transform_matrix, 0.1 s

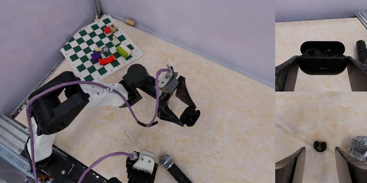R 188 -15 75, 88 18 -44, 23 -97 7, 44. L 362 -67 207, -14 -98 11, -99 14 2, 69. Camera 142 -5 753, 35 19 -92, 49 -87 1
right matrix: 0.419 0.231 0.878 0.188 0.163 -0.970 0.177 -0.015 0.893 0.069 -0.445 0.075; gripper: 0.044
left matrix: 0.036 -0.990 -0.138 0.362 0.110 0.141 -0.984 -0.067 0.993 0.020 0.114 0.207; gripper: 0.069

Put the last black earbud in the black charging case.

right matrix: 0.368 0.187 0.911 0.189 0.093 -0.982 0.164 -0.016 0.925 0.024 -0.379 0.063; gripper: 0.043
left matrix: 0.026 -0.993 -0.114 0.365 0.118 0.116 -0.986 -0.069 0.993 0.012 0.120 0.207; gripper: 0.028
